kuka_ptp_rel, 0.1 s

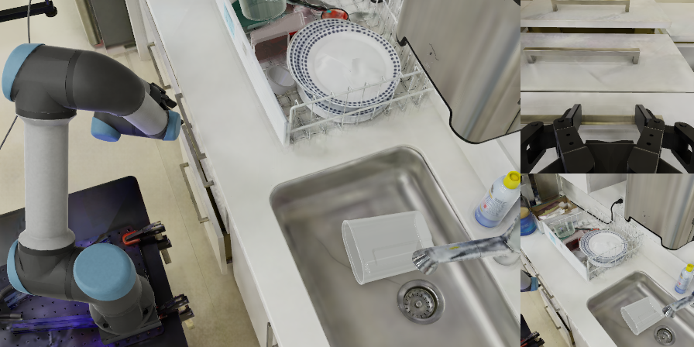R joints -120 -49 116 -174 -118 236, 277 525 -112, 54 0 -84, 0 100 0, 60. Camera 132 -587 1419, 17 47 -86, 94 -34 0

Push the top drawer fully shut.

PTP_REL {A1 -0.09, A2 0.03, A3 -0.05, A4 -0.02, A5 0.03, A6 -0.09}
GRIP(59.7)
